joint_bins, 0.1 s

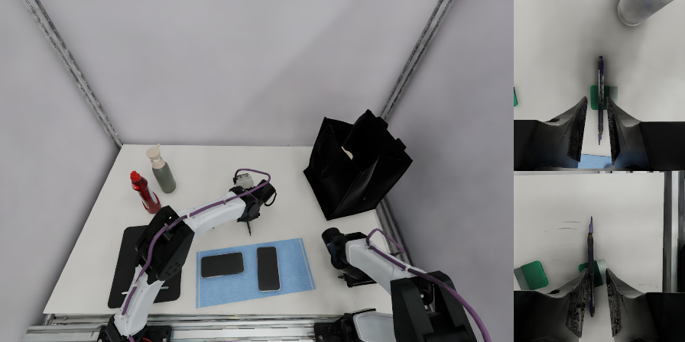R joints 10 80 32 -57 43 108, 154 -373 25, -6 -70 -71, -100 6 3, 24. L joints -45 131 101 -42 -30 -54, 387 2 25, 54 15 -83, 24 -97 -2, 23. Camera -49 -19 842, 62 -3 -79, -2 -100 2

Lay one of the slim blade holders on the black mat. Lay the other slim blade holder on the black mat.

128 128 128 128 128 128 72 128 129 129 128 128 128 72
